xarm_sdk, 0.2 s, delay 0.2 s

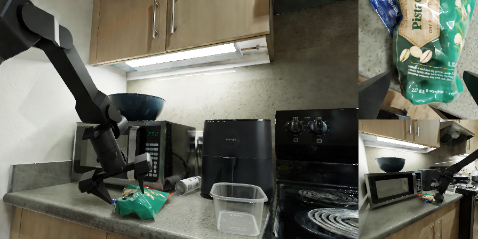R 479 63 55, 47 -13 -87, 37 -87 34, 86. Camera -27 -292 200, 92 38 11, 37 -93 3
arm.set_servo_cartesian([478.9, 62.9, 54.8, 158.9, -21.1, 31.1])
arm.set_gripper_position(850)

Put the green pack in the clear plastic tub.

arm.set_servo_cartesian([483.1, 62.4, 47.0, 158.9, -21.2, 31.2])
